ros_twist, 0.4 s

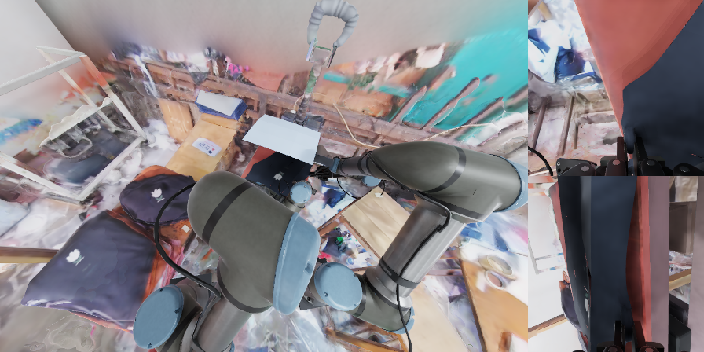R 523 -399 20, 21 87 -45, -30 -38 -88, 9. L 438 -322 37, 50 -41 -77, 61 79 -3, 9. Camera 53 5 747, 55 -12 -83, -12 -99 7

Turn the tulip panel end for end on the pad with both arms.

right_twist: {linear: {x: 0.012, y: 0.000, z: 0.001}, angular: {x: 0.04, y: -0.04, z: 0.00}}
right_gripper: {position: 0.000}
left_twist: {linear: {x: 0.010, y: -0.008, z: 0.001}, angular: {x: 0.00, y: 0.00, z: 0.06}}
left_gripper: {position: 0.000}
